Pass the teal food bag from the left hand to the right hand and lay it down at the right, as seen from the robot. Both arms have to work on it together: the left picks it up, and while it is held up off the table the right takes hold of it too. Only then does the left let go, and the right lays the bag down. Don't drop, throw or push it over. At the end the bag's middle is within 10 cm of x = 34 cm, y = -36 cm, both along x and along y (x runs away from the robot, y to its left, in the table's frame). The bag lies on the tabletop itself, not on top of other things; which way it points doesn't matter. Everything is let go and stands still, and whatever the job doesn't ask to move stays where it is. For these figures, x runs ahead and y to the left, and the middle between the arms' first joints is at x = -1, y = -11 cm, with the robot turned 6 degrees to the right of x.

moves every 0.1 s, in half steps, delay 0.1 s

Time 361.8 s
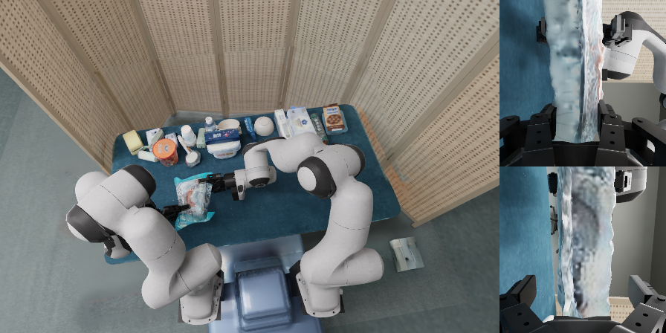C562 R444768369401506485494400502084e559666338 L436768343595503531502400501032e416656310

R500500500500500500460
R500500500500500500460
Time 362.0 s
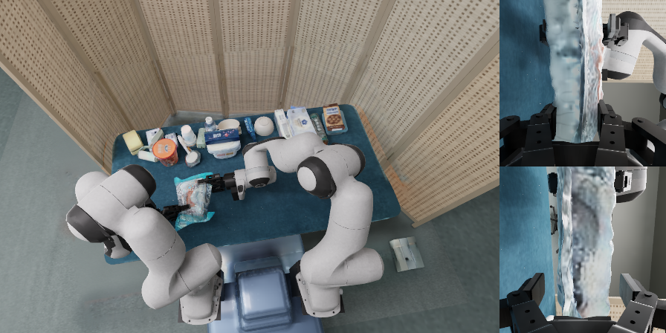C562 R444768369401506485494400502055e559666338 L436768343595503531502400501032e416656310

R500500500500500500460
R502500500500500500460
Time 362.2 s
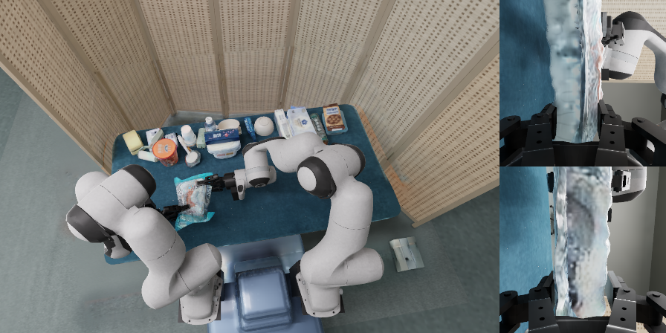C562 R444768369401506485494400502040e559666338 L436768343595503531503400501032e416656310

R500500498500500500464
R500500498500500500464
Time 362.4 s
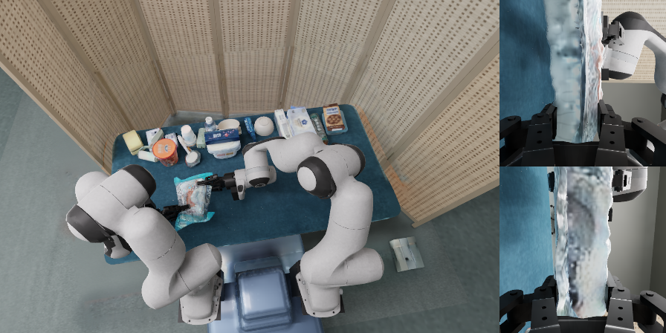C562 R444768369401506485494400502036e559666338 L436768343595503532503400501032e416656310

R500500498500500500464
hold
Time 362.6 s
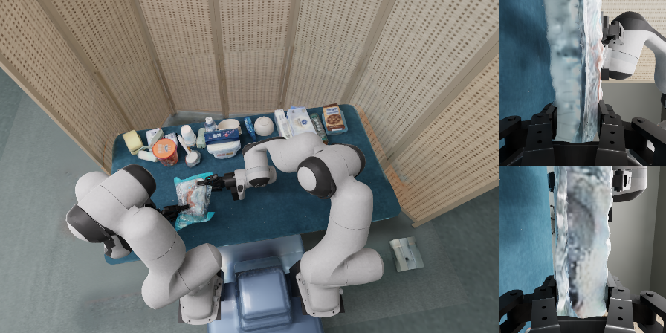C562 R444768369401506485494400502036e559666338 L436768343595503532503400501032e416656310

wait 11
L502498498502500498540
L500498498502500500540
